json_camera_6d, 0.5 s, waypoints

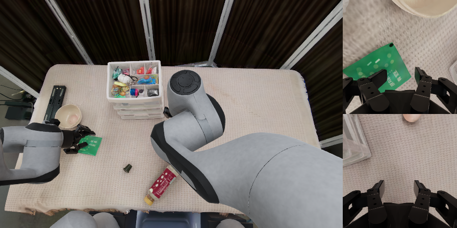R 42 27 717, 4 30 95, 96 24 -11, 52. L -378 115 845, 40 12 91, 53 -84 -13, 52. Camera 847, -1 -37 -93
{"right": {"position": [0.042, 0.027, 0.717], "rotation": [0.261, -0.924, 0.278, 0.965, 0.239, -0.111], "gripper": 0.052}, "left": {"position": [-0.378, 0.115, 0.845], "rotation": [-0.746, -0.534, 0.398, 0.533, -0.837, -0.125], "gripper": 0.052}}

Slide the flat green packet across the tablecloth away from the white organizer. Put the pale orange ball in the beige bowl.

{"right": {"position": [0.041, 0.026, 0.719], "rotation": [0.272, -0.920, 0.281, 0.962, 0.249, -0.115], "gripper": 0.052}, "left": {"position": [-0.379, 0.120, 0.841], "rotation": [-0.738, -0.546, 0.397, 0.545, -0.829, -0.128], "gripper": 0.052}}
